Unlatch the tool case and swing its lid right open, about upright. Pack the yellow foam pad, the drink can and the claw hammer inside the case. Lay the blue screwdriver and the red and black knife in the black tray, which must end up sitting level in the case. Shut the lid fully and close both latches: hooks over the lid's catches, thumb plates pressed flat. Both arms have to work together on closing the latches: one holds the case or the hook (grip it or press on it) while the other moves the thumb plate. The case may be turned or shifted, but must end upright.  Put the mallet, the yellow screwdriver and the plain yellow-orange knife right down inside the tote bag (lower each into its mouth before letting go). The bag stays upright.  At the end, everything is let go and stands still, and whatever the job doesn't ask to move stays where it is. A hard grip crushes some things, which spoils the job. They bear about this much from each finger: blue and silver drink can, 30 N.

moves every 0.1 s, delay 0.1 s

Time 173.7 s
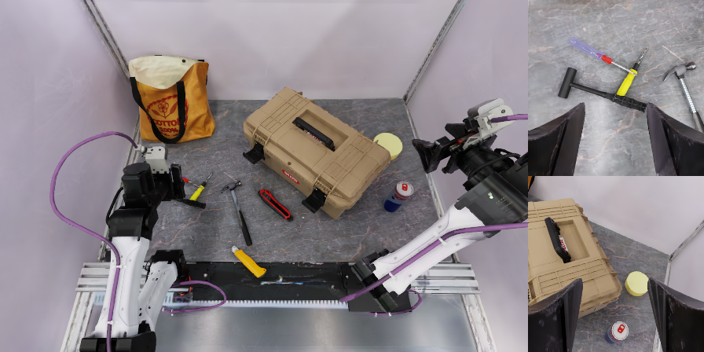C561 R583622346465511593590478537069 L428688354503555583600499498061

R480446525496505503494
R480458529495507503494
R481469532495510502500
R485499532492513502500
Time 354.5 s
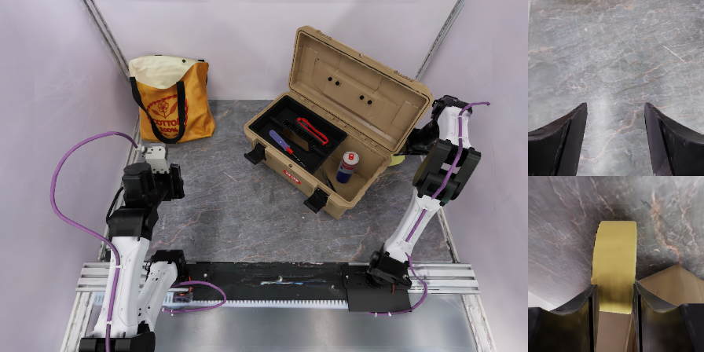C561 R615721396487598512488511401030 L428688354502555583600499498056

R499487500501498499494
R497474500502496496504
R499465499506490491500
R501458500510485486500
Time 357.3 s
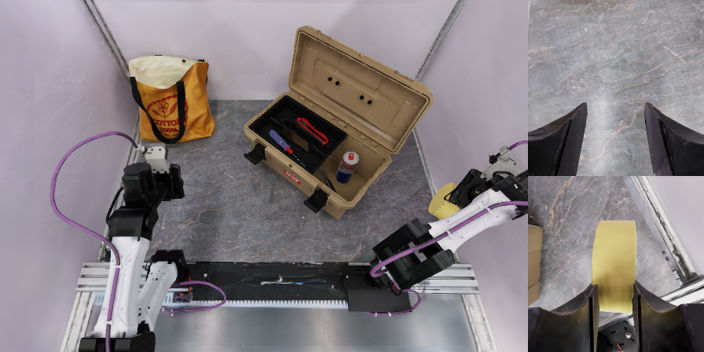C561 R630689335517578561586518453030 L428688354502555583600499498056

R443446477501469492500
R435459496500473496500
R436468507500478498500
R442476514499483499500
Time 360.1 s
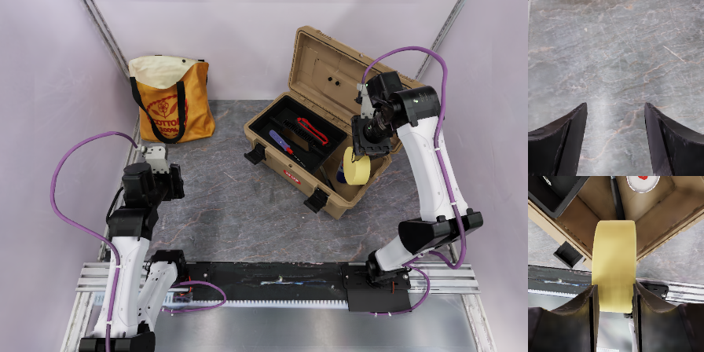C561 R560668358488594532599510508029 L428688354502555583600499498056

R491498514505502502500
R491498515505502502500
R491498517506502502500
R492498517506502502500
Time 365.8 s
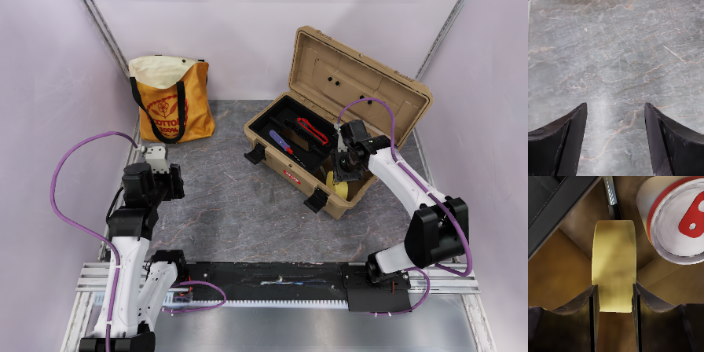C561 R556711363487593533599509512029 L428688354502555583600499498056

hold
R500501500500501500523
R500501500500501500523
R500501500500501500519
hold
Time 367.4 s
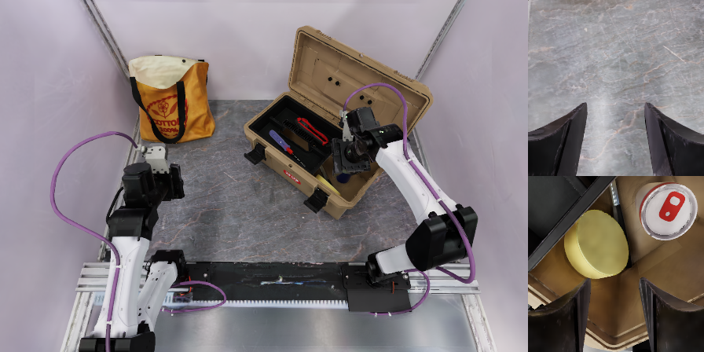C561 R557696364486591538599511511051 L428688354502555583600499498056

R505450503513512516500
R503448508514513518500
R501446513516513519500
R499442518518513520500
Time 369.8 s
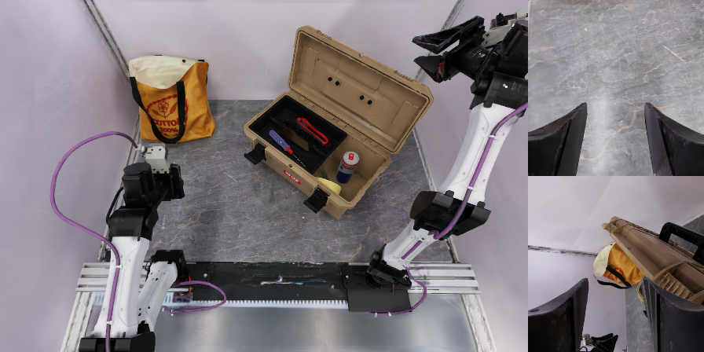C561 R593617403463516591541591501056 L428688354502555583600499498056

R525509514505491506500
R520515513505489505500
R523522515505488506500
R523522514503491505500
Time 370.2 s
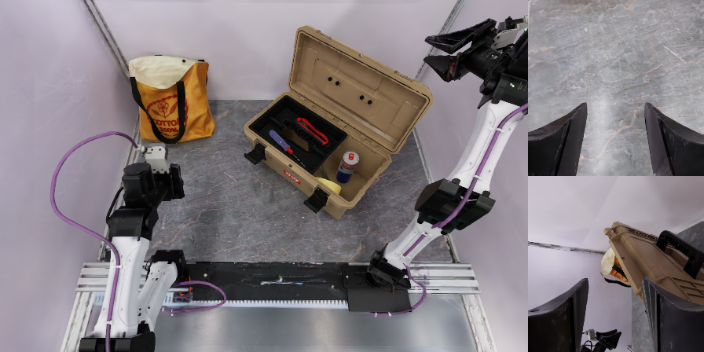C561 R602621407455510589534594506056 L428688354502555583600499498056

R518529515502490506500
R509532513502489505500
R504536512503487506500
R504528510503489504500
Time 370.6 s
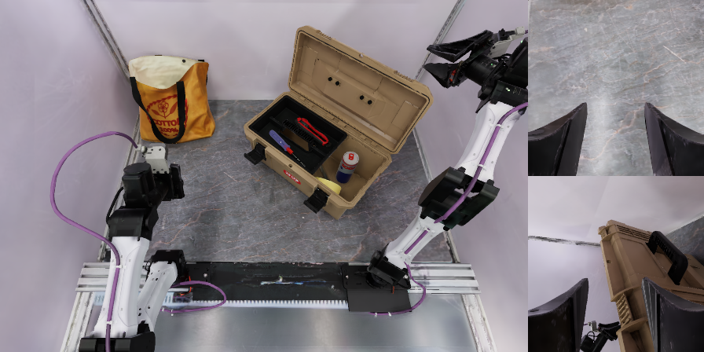C561 R606632412448508585526596507056 L428688354502555583600499498056

R499531510502488504500
R493532509502487503500
R487538508501485504500
R489533508501487504500
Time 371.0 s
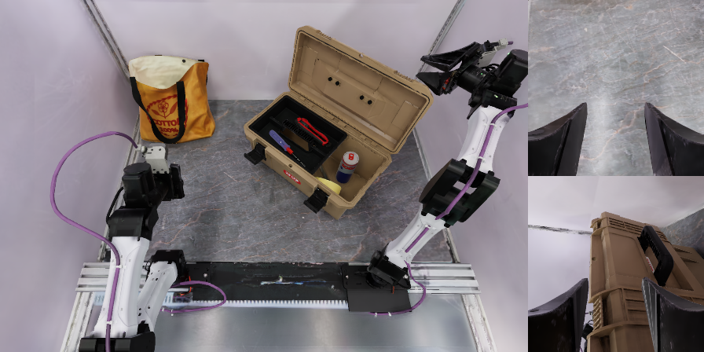C561 R606641414441505581521597509056 L428688354502555583600499498056

R483535509500485504500
R480535508500483504500
R476538507500481504500
R481530505500485503500
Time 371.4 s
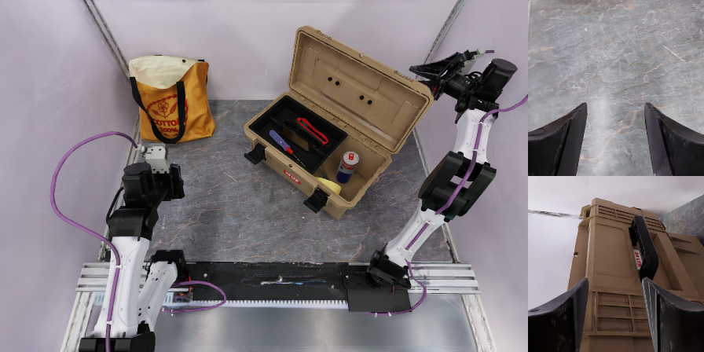C561 R601652417430503571514598510056 L428688354502555583600499498056

R480531505498485503500
R480526504499486503500
R479524504499485502500
R481521504500487502500
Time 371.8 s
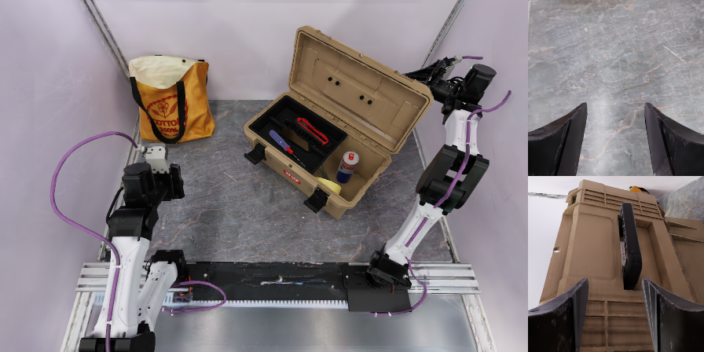C561 R596660419423502563509599508056 L428688354502555583600499498056

R482514504501490501500
R484506503502494500500
R486502503503496499500
R487503503502497500500
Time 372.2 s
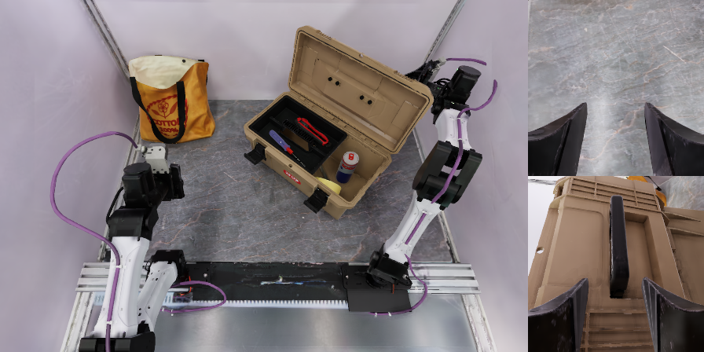C561 R591664420418502557508599508056 L428688354502555583600499498056

R488505504
R490506504
R490504505
R491504505
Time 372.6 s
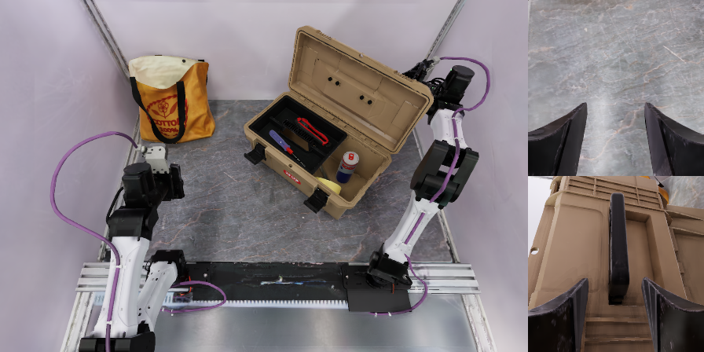C561 R587665421416501555507599509056 L428688354502555583600499498056

R493503504
R496503504
R498502503
R499502503
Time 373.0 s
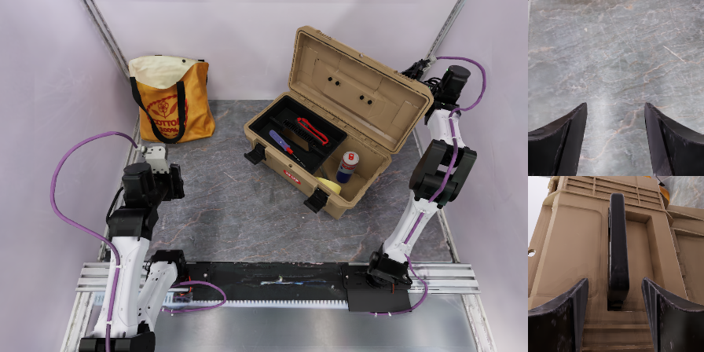C561 R586665421416501555507599509056 L428688354502555583600499498056

R499502502
R499503502
R499503502
R499503502
R499502501
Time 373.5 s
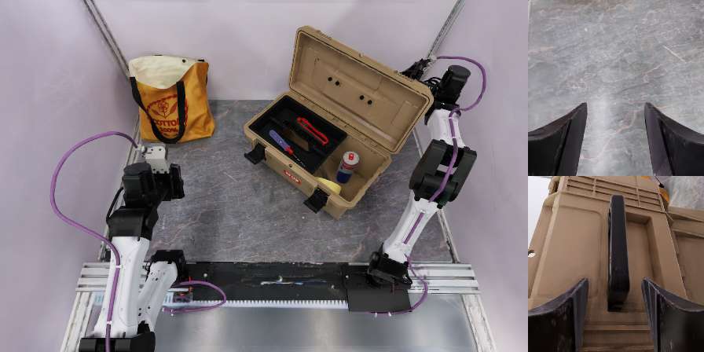C561 R585665421416501555507599510056 L428688354502555583600499498056

R499503501
R500502501
R501503501
R501502501
R501502501
hold
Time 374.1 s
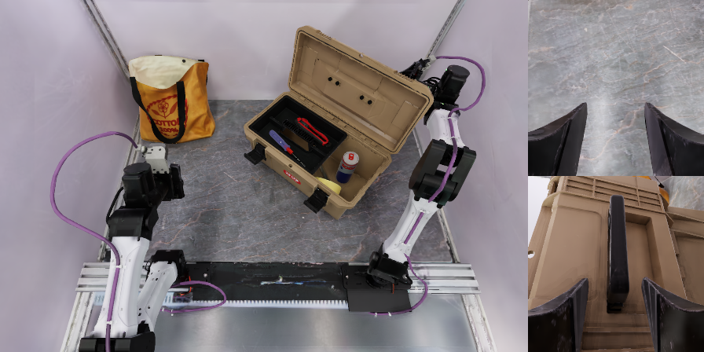C561 R585665422416501555507599510056 L428688354502555583600499498056

hold
hold
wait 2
R500499500500500500492
R500499500500500500492
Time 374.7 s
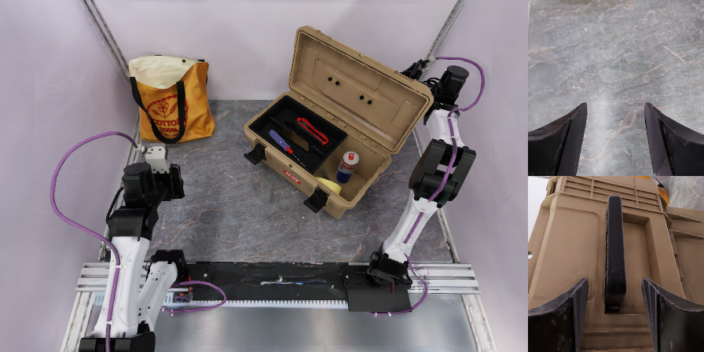C561 R585666422416501555507599509056 L428688354502555583600499498056

R500499499500500500484
R500499500500500500484
R500499500500500500484
R500499500500500500484
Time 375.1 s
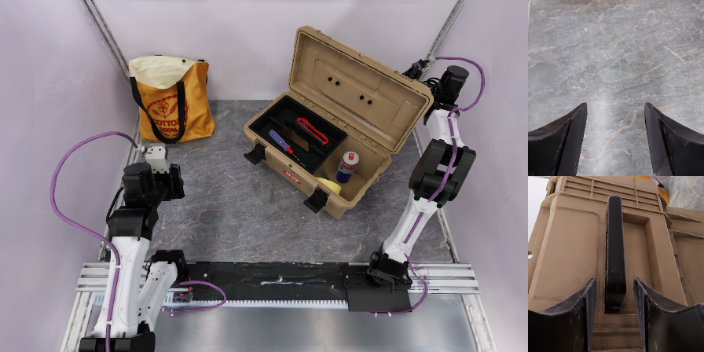C561 R585666422416501555507599509036 L428688354502555583600499498056

R500499499500500500484
R500499499500500500484
R500499500500500500486
R500499500500500500488
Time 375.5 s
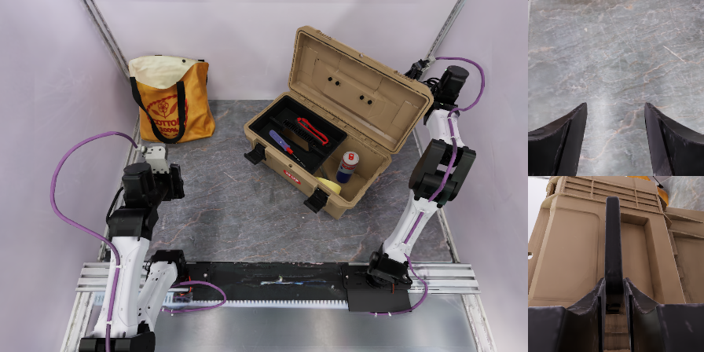C561 R585666422417501555507599509017 L428688354502555583600499498056

R500499500500500500492
R500499500500500500493
R493492494506499494493
R487484488511498488490
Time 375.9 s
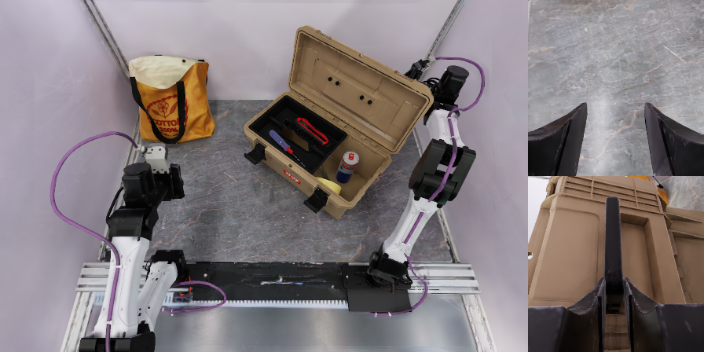C561 R585666422417501555507599509017 L428688354502555583600499498056

R480480481517497483490
R474477474521496480490
R468476467522495478490
R465478464521494478490
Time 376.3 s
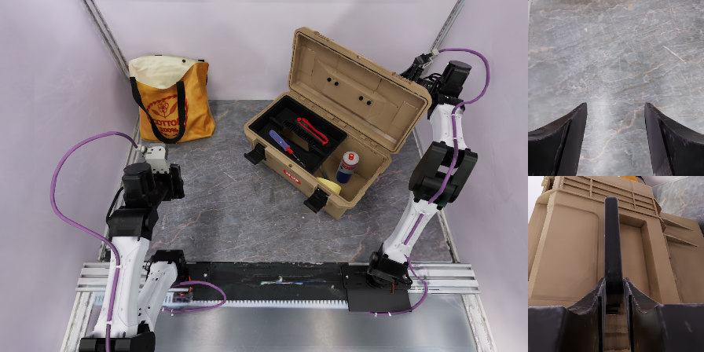C561 R583663420417506556521596521017 L428688354502555583600499498056

R465483464520494478490
R465487464519494479490
R466491464518495479490
R466495464518495478490
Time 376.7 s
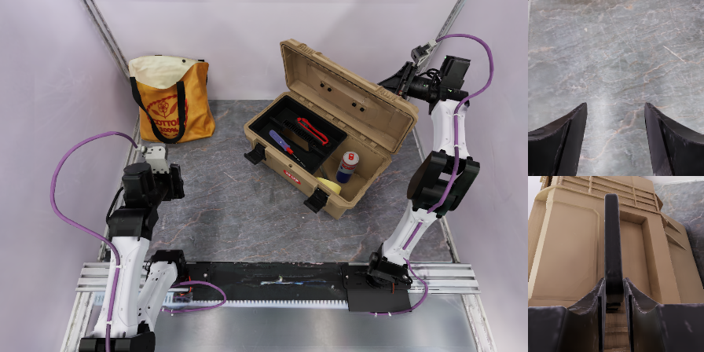C561 R574658411417513554541581542017 L428688354502555583600499498056

R466498464518496478490
R468501467519496477490
R470504469520497477490
R473505472521498476490
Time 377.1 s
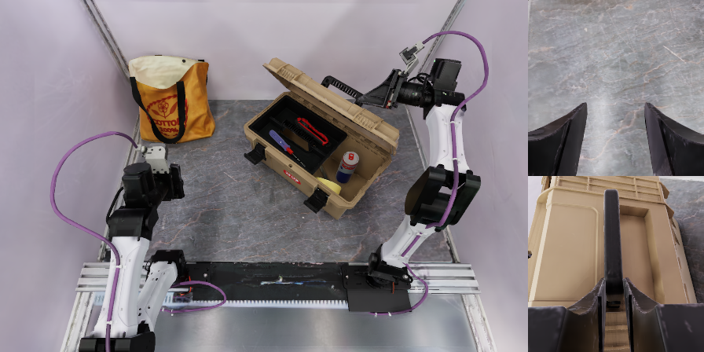C561 R564658400418522553552565555017 L428688354502555583600499498056

R475506475523499476490
R478506478525499476490
R481506481526500476490
R484503484528500476490
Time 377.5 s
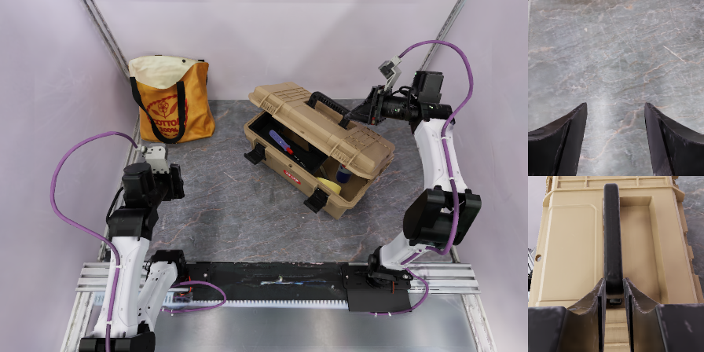C561 R555665390421532552561547564017 L428688354502555583600499498056

R487499487531501476490
R489496489533501476490
R491493491533501478490
R493489494531501481490
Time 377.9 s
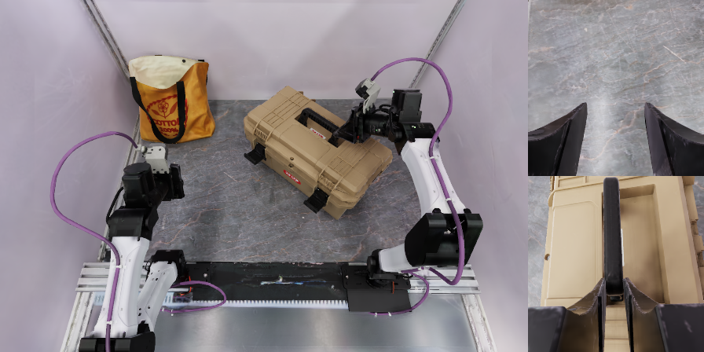C561 R548674384428542556567520571017 L428688354502555583600499498056

R495485496528501485490
R498482498522501490490
R498486499518500492490
R498488499516500493490
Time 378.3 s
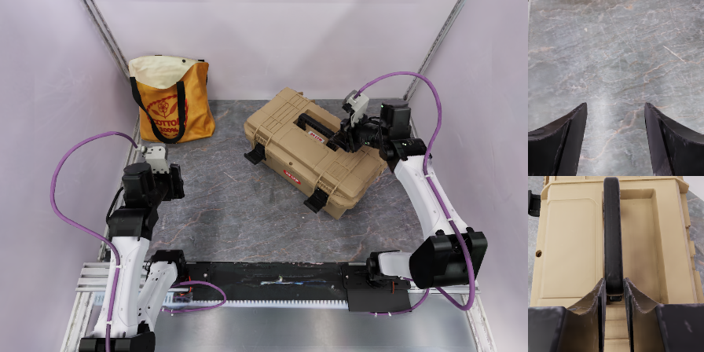C561 R547675382434542562569501573017 L428688354502555583600499498056

R498491498515500493490
R497493498515499494490
R497495497513499494490
R496497497512499494490
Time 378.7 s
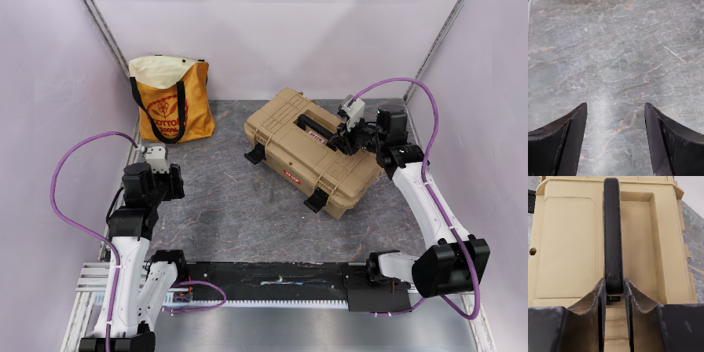C561 R546675381436541566568490572017 L428688354502555583600499498056

R496499497510499494490
R497499498508499496490
R498498499506499498490
R498498499504499499490
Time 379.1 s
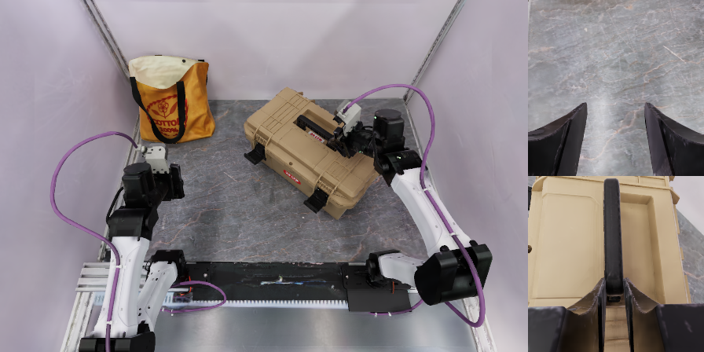C561 R545675380438540568568482571017 L428688354502555583600499498056

R499498499504499500490
R499498499504499500490
R499498499504499500490
R499498500
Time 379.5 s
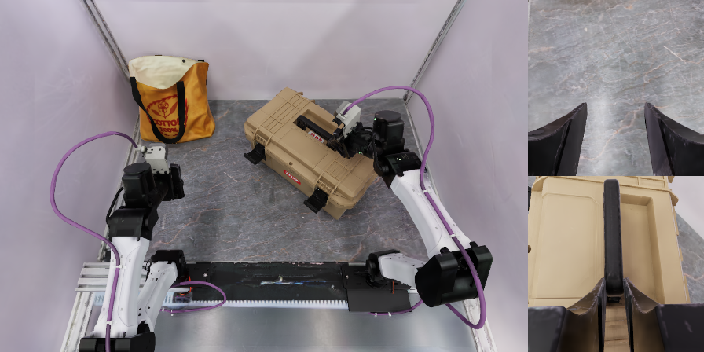C561 R545675380438538569567480571017 L428688354502555583600499498056

R499498500
R499498500
hold
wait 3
R499498500500500500533
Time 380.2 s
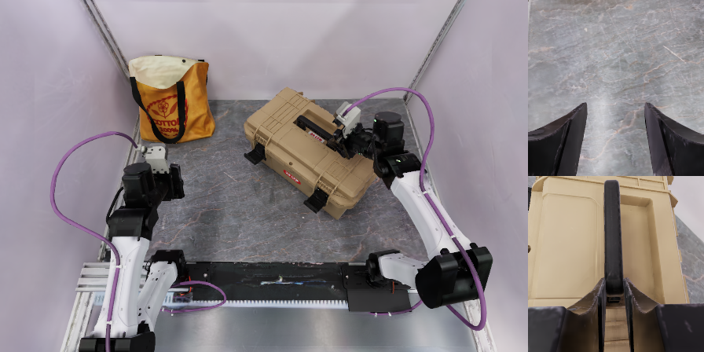C561 R545675380438538569567480571017 L428688354502555583600499498056

R499499500500500500533
R500498500500500500529
hold
R501499501
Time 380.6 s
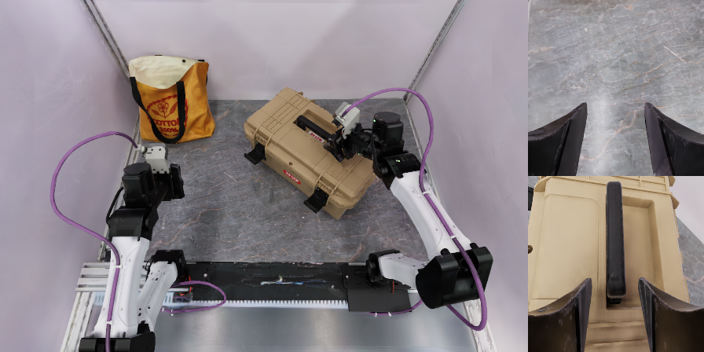C561 R544675380438537569567479572049 L428688354502555583600499498056

hold
R501499501
R504493496 L514505498500504499500
R508488491 L528511497499507498500
R509485488 L534515496498509497500
R507477485 L536520495497507496500
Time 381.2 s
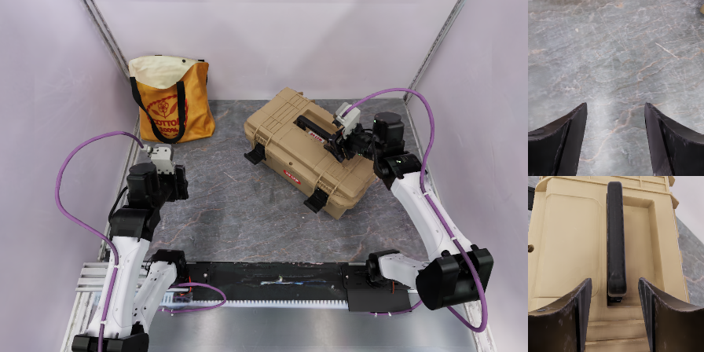C561 R545674379438537569567479571049 L434689353508556582600499491056

R504472484 L534519496499505496500
R502471483 L537519496500505496500
R501481486497500501500 L527514498501502497500
R496480486496500501500 L525512499502501497506
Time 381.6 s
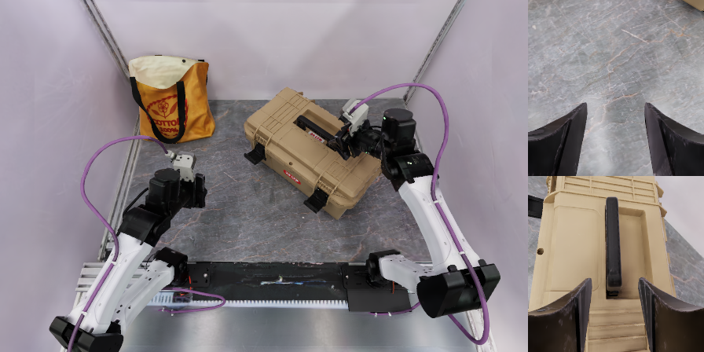C561 R546664375438534571567477570049 L447696350521558579597496477056

R491478486495501501500 L527511499502501496506
R486468486494501501500 L535515497502503496505
R488475490495502502500 L528512498502502496500
R489479492493503502500 L528513499502501496506
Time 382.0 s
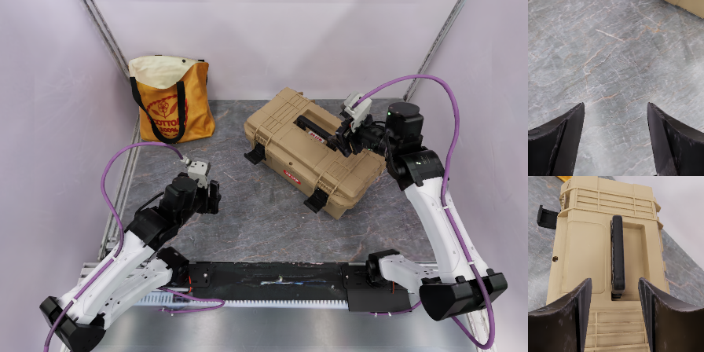C561 R543653371436531570566475571049 L457699347529556577595494469062

R489485493490505501500 L529513499503501496506
R484478492490505502500 L537514496504503496500
R488482494492505502500 L530511497503502497500
R490483494492506502494 L529509499504501496505
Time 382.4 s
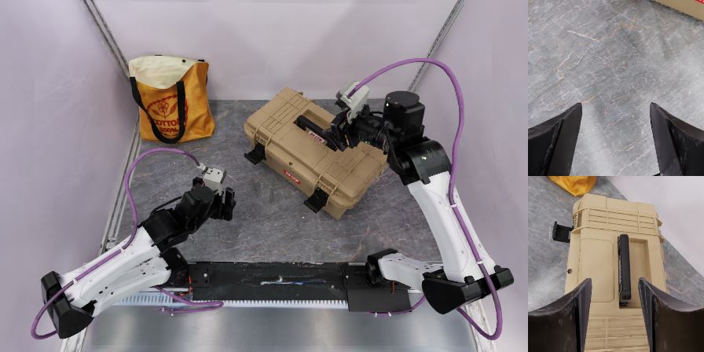C561 R537643369435531569566477572049 L468703345536555575592493461067

R490484494491507501494 L530508499506501495505
R484477493491507502492 L537511496506503495500
R488483494492506501500 L531508497505503495500
R490485492492508502490 L531506499506501495506
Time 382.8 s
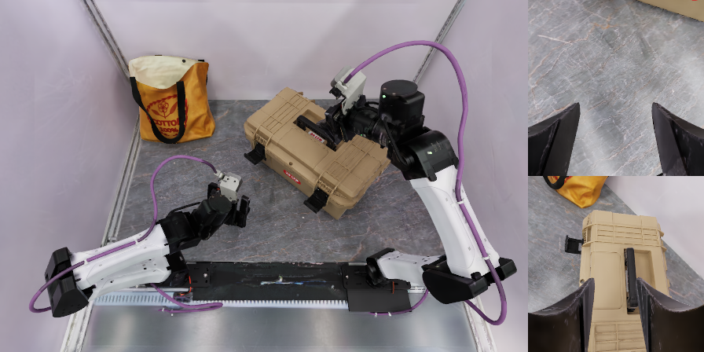C561 R530631366435529570567480571041 L480708341542553573588494453072

R490486491491508501492 L533504498507502494506
R484479489491508502494 L541506495508503494500
R489486493492507501500 L531506496506503495500
R492490489492509501494 L531502499507501494505
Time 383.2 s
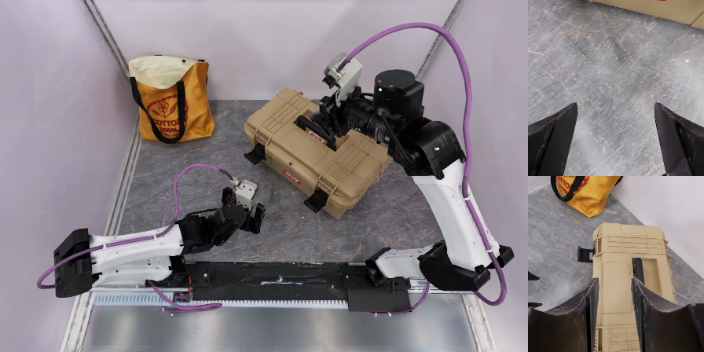C561 R525623362435528570569483571034 L489711339548549573585495448077

R492495484491510500494 L534500499508502493505
R486489478491509501493 L542502496509504494500
R490492484493509501500 L533502496507503495500
R497503481492511501490 L534496499509503494500
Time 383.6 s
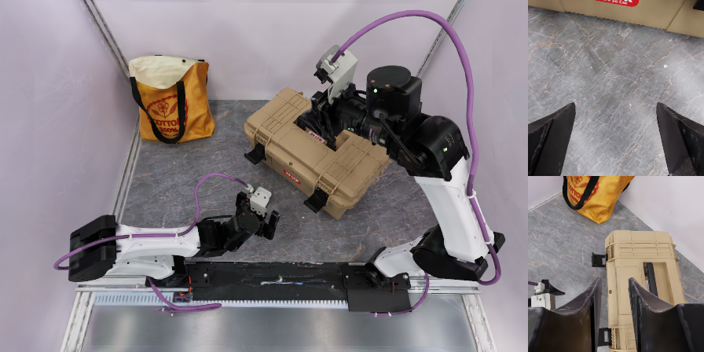C561 R519615356435528571570487570027 L500714337553544572582494443081

R501513475491512500492 L537491501510503493500
R498513465491511501494 L545493499511505494500
R503509474493511501500 L537491499509504495500
R511514477494513502494 L538482502510504492500
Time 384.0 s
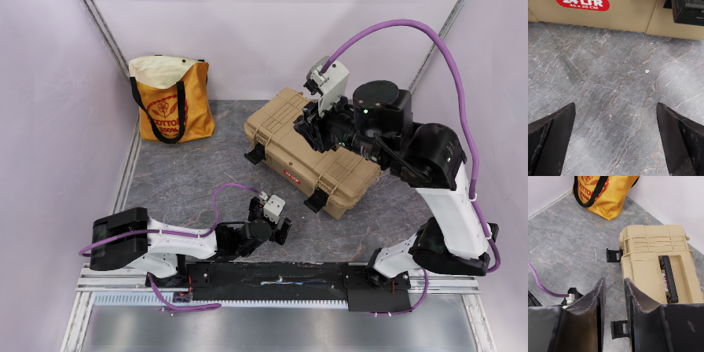C561 R514616344436531570572493569019 L511718335558539571578498437081

R516521478494515502494 L540477504511504491500
R515528471494514503493 L546480503512505492500
R511519479496512504500 L535484502509504494500
R514522489496514505494 L531483503509503494500
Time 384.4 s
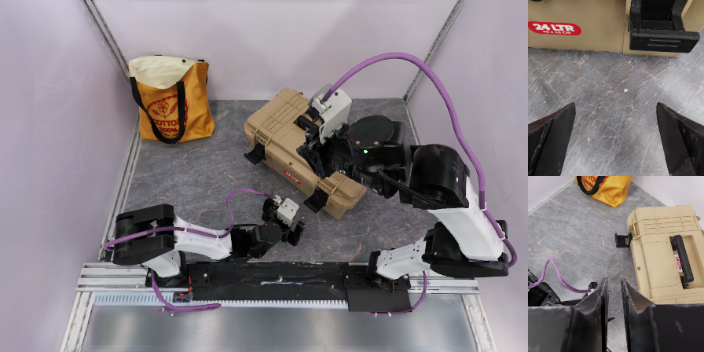C561 R516622334439534571575496566012 L520716335563532571575499434081

R514528495495515505495 L528481504508503494500
R514540490494514504500 L534482504509504494500
R510528492496511504500 L526486503507503496500
R512526501496512506496 L517489501505503497500
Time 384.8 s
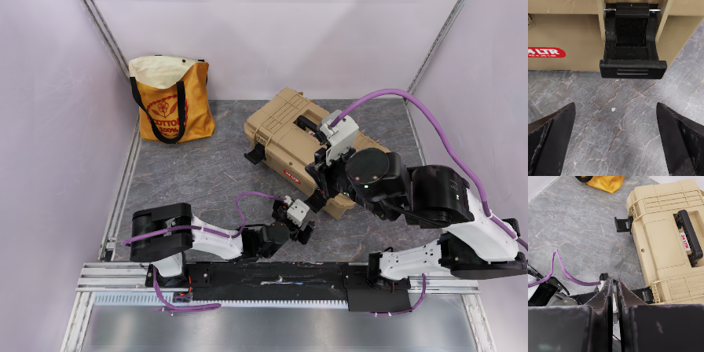C561 R520633328443537574579500561003 L529714336566524571573501432081

R514528509495514507500 L510489500503502497500
R516540511494514506500 L508490499502501498500
R513531510495512505500 L507492499
R513528515494511505500 L506493499
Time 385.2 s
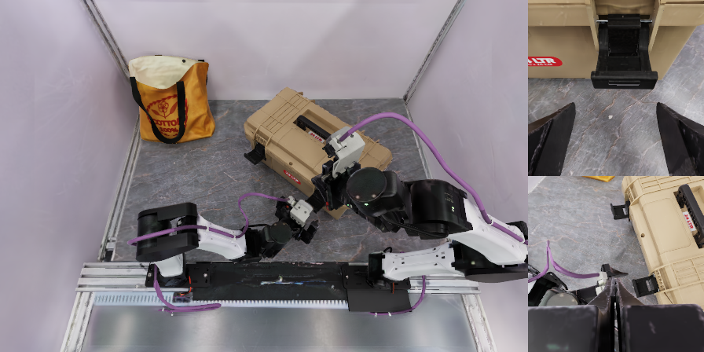C561 R526643329448539576584506554000 L530712337567522571573501431081

R512528519493511506504 L505495499
R515538522491511505500 L502498499
R507531514492507503500 L501500500
R505529514491505504500
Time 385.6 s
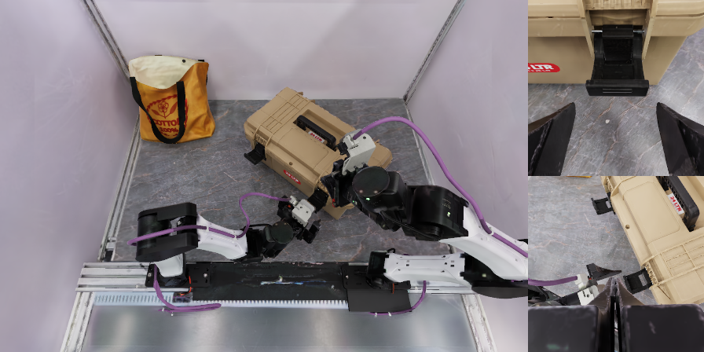C561 R532650334455541580589512544000 L531711336567521571572501431081

R504528516490505505500
R509539522488507503500
R506531516490505502500
R503528514490503503500
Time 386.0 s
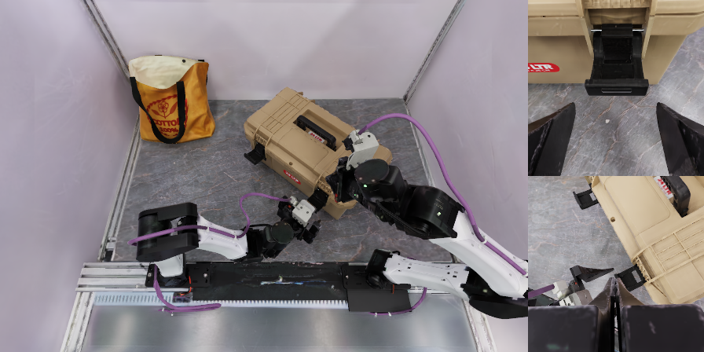C561 R537658340461546580592518535000 L531711336567521571572501431081

R501526513490502503500
R504528516490503502500
R505527515491503501500
R500520509493501501500
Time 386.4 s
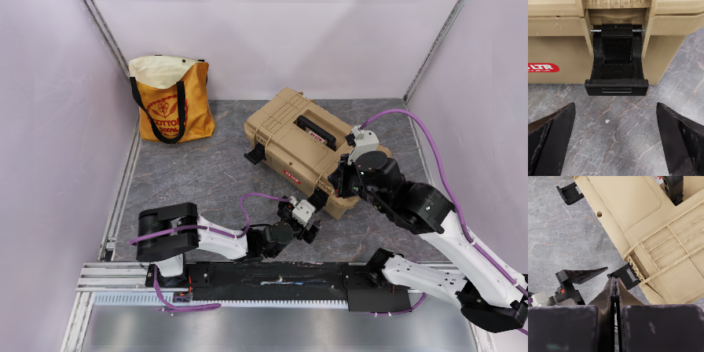C561 R540666344464553577593524527000 L531711336567521571572501431081

R498519507495499500500
R498518506497499499500
R499520507
R501518507
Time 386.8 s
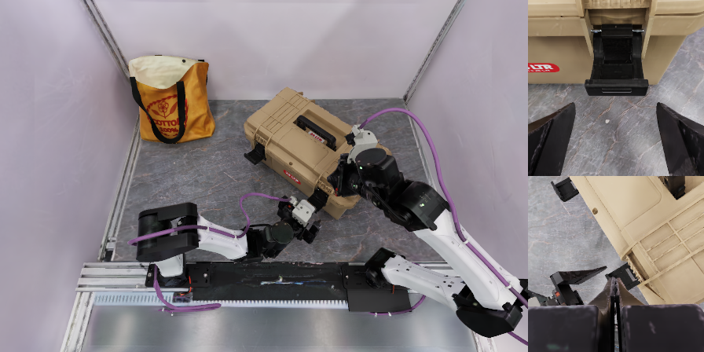C561 R539670345463555575593526527000 L531711336567521571572501431081

R501515507
R502513507
R501513507
R502512506
